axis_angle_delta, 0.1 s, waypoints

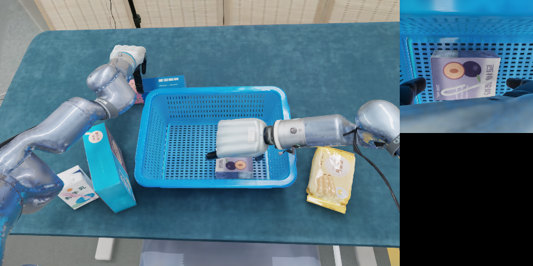R 349 -6 63, 0 4 -100, -5 100 4, 95, tips -12 74 136, -19 155 139, -24 80 87, -36 83 68, -53 81 63. L 575 253 70, -2 -17 -98, 99 10 -4, 69, tips 4 81 131, 19 140 143, 23 75 89, 35 81 71, 51 82 61. Camera 3 -1 712, 53 10 -84, 8 -99 -7

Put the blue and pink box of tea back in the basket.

right position: 0.1 0.0 1.0; rotation: 0.28 -0.21 0.94 0.3; gripper: 10.1; thumb: 0.0 0.0 0.0; index: 0.0 -0.1 0.0
left position: 0.0 0.0 0.0; rotation: 0.27 -0.05 -0.96 0.6; gripper: 7.5; thumb: 0.0 0.1 -0.1; index: 0.0 -0.1 0.0
